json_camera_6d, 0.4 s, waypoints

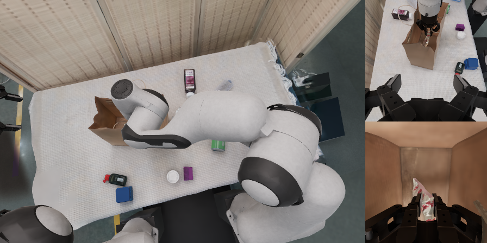R -178 9 899, -1 32 95, -1 95 -32, 18. L -487 -25 604, 56 14 82, 21 93 -31, 85. Camera 1008, 0 -31 -95
{"right": {"position": [-0.178, 0.009, 0.899], "rotation": [1.000, 0.012, 0.003, -0.010, 0.948, -0.317], "gripper": 0.018}, "left": {"position": [-0.487, -0.025, 0.604], "rotation": [0.801, -0.344, -0.489, 0.212, 0.928, -0.305], "gripper": 0.085}}

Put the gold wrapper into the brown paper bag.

{"right": {"position": [-0.188, 0.013, 0.911], "rotation": [1.000, 0.026, -0.008, -0.027, 0.951, -0.309], "gripper": 0.040}, "left": {"position": [-0.487, -0.025, 0.604], "rotation": [0.801, -0.344, -0.491, 0.212, 0.928, -0.305], "gripper": 0.085}}
